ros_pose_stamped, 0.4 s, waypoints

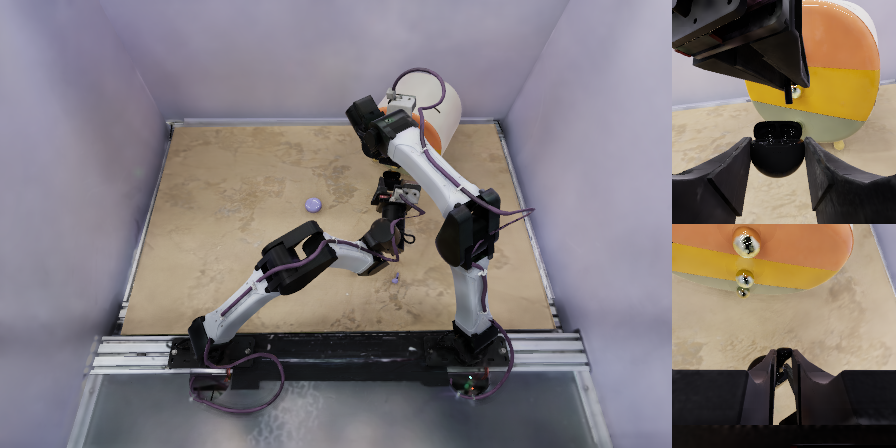R 442 -161 210, 59 -48 -65, -44 -87 25, 15. L 404 -141 158, 97 -9 21, -7 -99 -9, 49. Camera -166 9 950, 49 0 -87, 0 -100 0
right_pose: {position: {x: 0.4420, y: -0.1608, z: 0.2103}, orientation: {x: 0.893, y: -0.159, z: 0.367, w: 0.205}}
right_gripper: {position: 0.0151}
left_pose: {position: {x: 0.4036, y: -0.1413, z: 0.1579}, orientation: {x: -0.626, y: 0.058, z: -0.777, w: 0.000}}
left_gripper: {position: 0.0494}

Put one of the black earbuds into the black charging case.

right_pose: {position: {x: 0.4378, y: -0.1564, z: 0.1964}, orientation: {x: 0.890, y: -0.168, z: 0.366, w: 0.212}}
right_gripper: {position: 0.0000}
left_pose: {position: {x: 0.4048, y: -0.1410, z: 0.1573}, orientation: {x: -0.626, y: 0.060, z: -0.777, w: 0.000}}
left_gripper: {position: 0.0062}
